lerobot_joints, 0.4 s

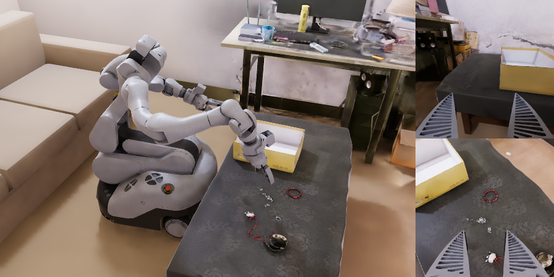R joints 30 -62 -64 -86 14 -66 78, 610 -336 172, 27 28 -92, 72 -70 0, 84. L joints 127 -18 -7 -164 5 17 -19, 331 264 100, 93 1 -38, 1 -100 0, 119. Base. Camera 645 -1617 1221, -17 81 -56, 98 21 0
{"right_j1.pos": 29.5, "right_j2.pos": -62.5, "right_j3.pos": -64.1, "right_j4.pos": -86.2, "right_j5.pos": 14.4, "right_j6.pos": -66.4, "right_j7.pos": 77.7, "right_grip.pos": 70, "left_j1.pos": 126.7, "left_j2.pos": -17.8, "left_j3.pos": -6.6, "left_j4.pos": -163.9, "left_j5.pos": 4.8, "left_j6.pos": 17.4, "left_j7.pos": -19.3, "left_grip.pos": 99, "forward.pos": 0.0, "left.pos": 0.0, "turn_left.pos": 0.0}

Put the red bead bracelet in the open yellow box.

{"right_j1.pos": 29.5, "right_j2.pos": -62.5, "right_j3.pos": -64.1, "right_j4.pos": -86.2, "right_j5.pos": 14.4, "right_j6.pos": -66.4, "right_j7.pos": 77.7, "right_grip.pos": 71, "left_j1.pos": 126.7, "left_j2.pos": -17.8, "left_j3.pos": -6.6, "left_j4.pos": -163.9, "left_j5.pos": 4.8, "left_j6.pos": 17.4, "left_j7.pos": -19.3, "left_grip.pos": 99, "forward.pos": 19.6, "left.pos": -6.0, "turn_left.pos": 1.2}
